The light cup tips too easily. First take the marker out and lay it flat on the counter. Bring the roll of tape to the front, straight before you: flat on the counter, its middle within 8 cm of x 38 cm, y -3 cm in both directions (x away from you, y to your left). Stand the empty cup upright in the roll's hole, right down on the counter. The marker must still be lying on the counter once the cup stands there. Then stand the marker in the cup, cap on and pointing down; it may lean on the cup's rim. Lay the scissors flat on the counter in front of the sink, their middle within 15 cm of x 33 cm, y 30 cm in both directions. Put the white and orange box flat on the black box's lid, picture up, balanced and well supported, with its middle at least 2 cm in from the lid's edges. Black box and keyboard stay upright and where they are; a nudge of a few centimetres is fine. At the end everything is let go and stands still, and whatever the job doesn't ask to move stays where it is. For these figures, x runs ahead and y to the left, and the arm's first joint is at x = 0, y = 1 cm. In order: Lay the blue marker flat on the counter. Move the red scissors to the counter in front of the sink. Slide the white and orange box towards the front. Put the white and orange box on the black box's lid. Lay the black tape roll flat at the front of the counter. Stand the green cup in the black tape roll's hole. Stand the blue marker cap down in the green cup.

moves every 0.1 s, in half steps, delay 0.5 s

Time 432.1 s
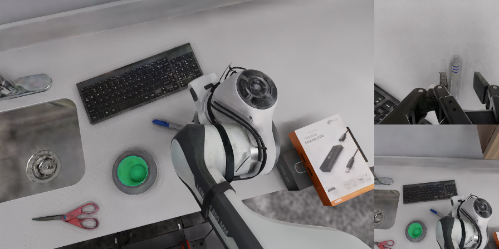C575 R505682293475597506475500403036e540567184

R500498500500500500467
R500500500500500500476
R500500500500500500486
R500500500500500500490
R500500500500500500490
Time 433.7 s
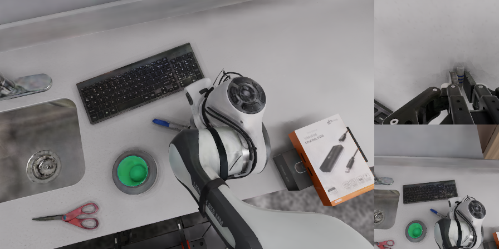C575 R503687294475597507475500403010e540568186

R500458497
R502488496
R497506497
hold
hold
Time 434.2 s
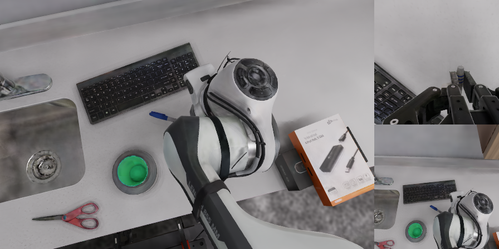C575 R503668294475597507475500403010e536563181

hold
R489488486496500485490
R478474469492500471490
R469464458490500459490
R470464460491500461490
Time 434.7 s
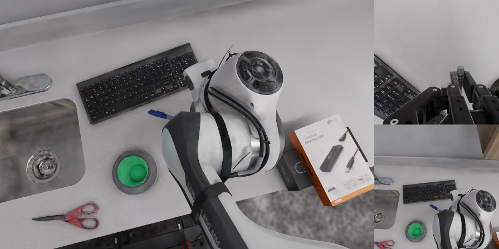C575 R504666294475597506475500403010e533560179

R478466461492502465490
R478466461491502466490
R476468461491500464490
R474468462490500462490
R474466462491502464490
R475464463491502464490
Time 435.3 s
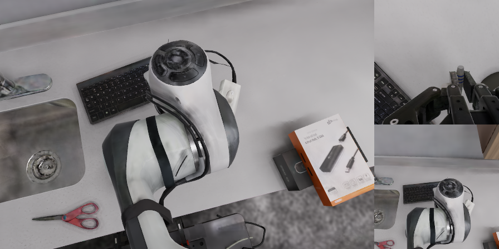C575 R497659285505600499475500403010e519552177

R477462465491500464490
R474464465491500464490
R472464466491500464490
R472464466491500464490
R472464466489502465490
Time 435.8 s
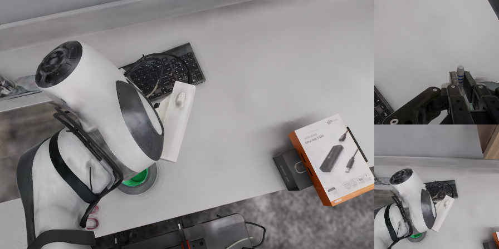C575 R489650275537593490475500403010e507547178

R472464466489502465490
R480478475493502475490
R486494486497500484490
R494502489498500491490
R494500489497500490490
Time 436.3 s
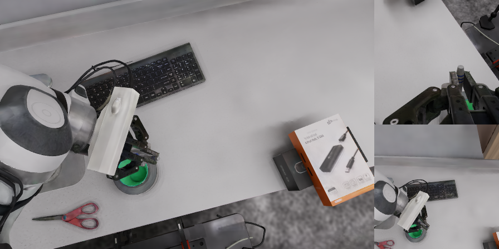C575 R482641266565575484475500403010e494545181

R490500488497500487490
R494500492498502491490
R496498498
hold
hold
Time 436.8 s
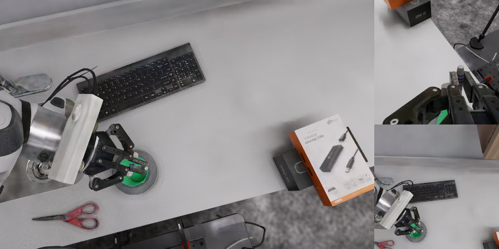C575 R479638261575563481475500403010e485545183

hold
hold
hold
R497522500
R496544501
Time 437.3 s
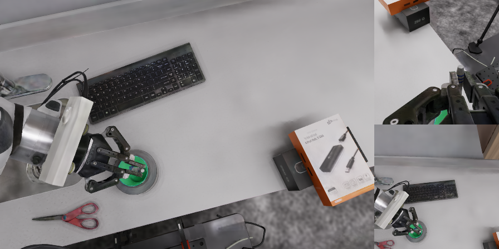C575 R478638260577560480475500403010e481545185

R493566503
R493562503
R494540502
R497530503
R497530503
R497534503
R494530502
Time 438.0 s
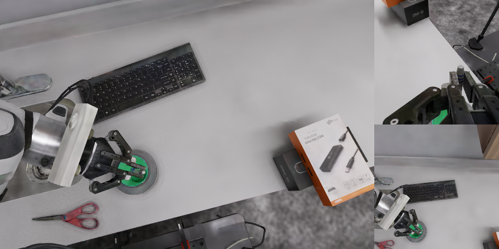C575 R476649260578560480475500403010e476546186

R495520504
R498510501
R501510502
R500514500
R501518502
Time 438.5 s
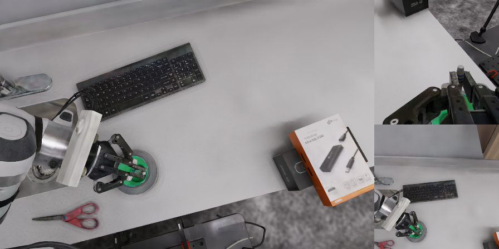C575 R475657260578560480475500403010e470548188

R500518503
R500512503
R498506501
R498506501
R498506501
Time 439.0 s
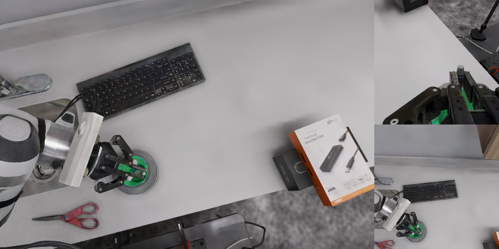C575 R475660260578560480475500403010e468548189

R498506501
R498504501
R498504501
R498504501
R498504501
R498504501
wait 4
R498502501500498500531
R498502501500498500531
R500502500500500500530
R504494499500502500521
R497470503500500500512
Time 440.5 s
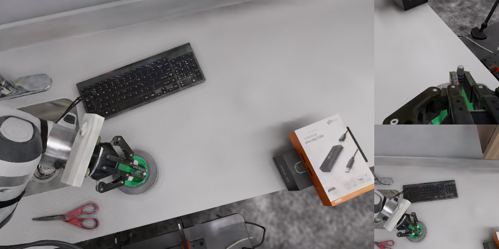C575 R475661261578560479475500403010e466549189

R493448503
R490436500
R493440501
R494444502
R490442503
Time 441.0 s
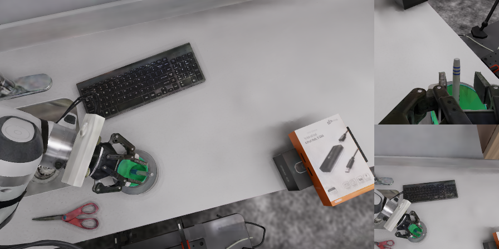C575 R475660261577560480475500403041e467548189

R494464502
R500488500
R504504499
hold
hold
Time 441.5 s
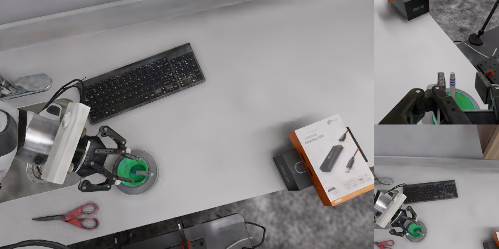C575 R472645262577560480475500403041e473547187

hold
hold
hold
hold
hold
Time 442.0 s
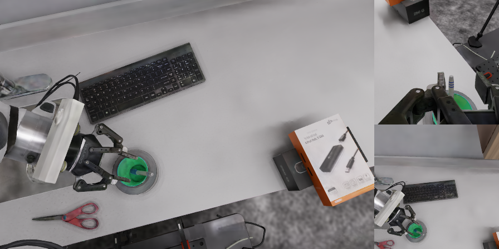C575 R472644262578560480475500403041e474546186

hold
hold
hold
hold
hold
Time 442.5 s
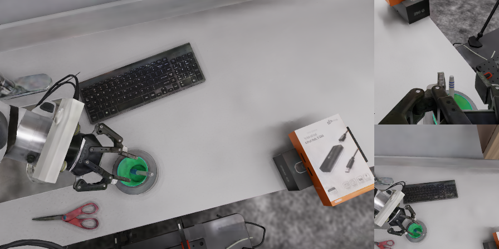C575 R472644262578560480475500403041e474546186

hold
hold
hold
hold
hold
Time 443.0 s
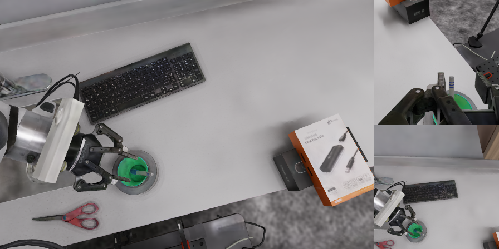C575 R472644262578560480475500403041e474546186

done
